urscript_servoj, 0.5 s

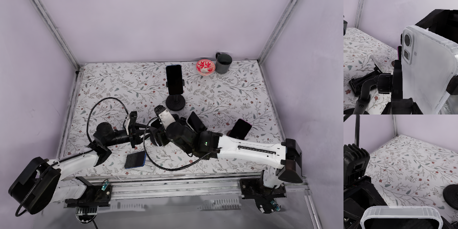R joints 73 101 86 -16 28 20, 226 67 261, 68 59 -44, 63 -78 -6, 76. L joints -35 77 24 50 43 -22, 219 101 202, 20 -98 -4, -89 -20 41, 24. Camera -107 32 971, 46 -3 -89, -4 -100 1
servoj([1.2712, 1.7566, 1.5004, -0.2725, 0.4844, 0.3448]) # right
rq_move(51) # right
servoj([-0.6141, 1.3510, 0.4111, 0.8770, 0.7494, -0.3924]) # left
rq_move(189) # left

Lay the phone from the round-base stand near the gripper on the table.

servoj([1.2904, 1.7562, 1.5142, -0.2657, 0.4552, 0.3454]) # right
rq_move(162) # right
servoj([-0.6155, 1.3610, 0.4187, 0.8794, 0.7482, -0.3929]) # left
rq_move(255) # left
